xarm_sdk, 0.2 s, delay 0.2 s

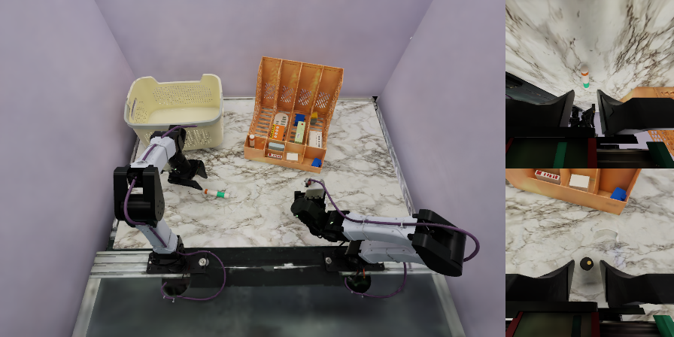R 208 -153 46, 86 2 -51, 4 -100 2, 53. L 277 237 76, -5 -17 -98, 97 -25 -1, 50. Camera -173 45 944, 50 -1 -86, -1 -100 0
right.set_servo_cartesian([208.0, -152.7, 46.1, 177.7, -59.1, 4.1])
right.set_gripper_position(520)
left.set_servo_cartesian([277.3, 237.2, 76.0, -179.5, 10.3, 75.7])
left.set_gripper_position(491)

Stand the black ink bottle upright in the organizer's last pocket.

right.set_servo_cartesian([208.7, -152.3, 47.5, 178.2, -59.5, 3.7])
right.set_gripper_position(458)
left.set_servo_cartesian([277.4, 237.1, 76.0, -179.6, 10.3, 75.7])
left.set_gripper_position(495)
